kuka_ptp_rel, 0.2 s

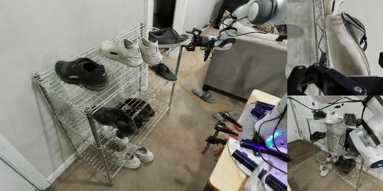R joints -48 63 -2 -78 93 77 -48, 636 -314 171, 67 72 17, -10 -13 99, 88. Camera 178 677 634, 46 -58 -68, -78 -63 1

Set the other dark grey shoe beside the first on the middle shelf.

PTP_REL {A1 0.07, A2 -0.03, A3 -0.03, A4 -0.04, A5 0.05, A6 0.06, A7 0.01}
GRIP(83.6)
